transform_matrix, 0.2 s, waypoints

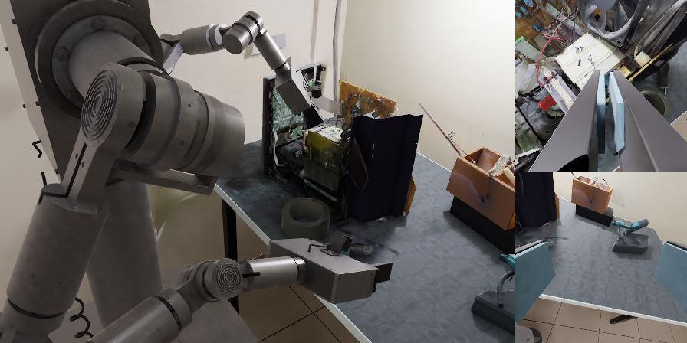R 310 -406 212, 93 0 -38, 10 -96 26, 82. L 532 6 246, 45 -33 -83, -58 -81 1, 3. Camera -144 -791 768, 45 71 -55, 84 -53 0
right matrix: 0.361 0.104 0.927 0.310 0.285 -0.959 -0.003 -0.406 0.888 0.265 -0.376 0.212; gripper: 0.082
left matrix: 0.679 -0.580 0.451 0.532 -0.475 -0.814 -0.333 0.006 0.560 0.012 -0.828 0.246; gripper: 0.003

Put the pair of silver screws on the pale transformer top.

left matrix: 0.664 -0.587 0.463 0.544 -0.479 -0.810 -0.339 0.009 0.574 0.003 -0.819 0.244; gripper: 0.001
